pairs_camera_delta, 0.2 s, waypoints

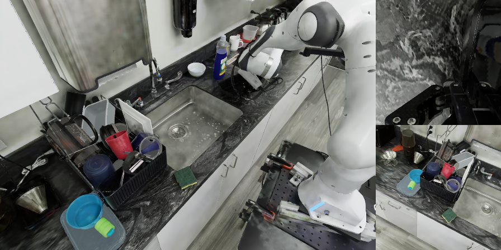R 337 -198 1227, -18 49 85, -60 -74 31, 10. Camera 784, 0 -69 -72

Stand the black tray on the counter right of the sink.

position x=+0 y=+0 z=+0 grip=+29
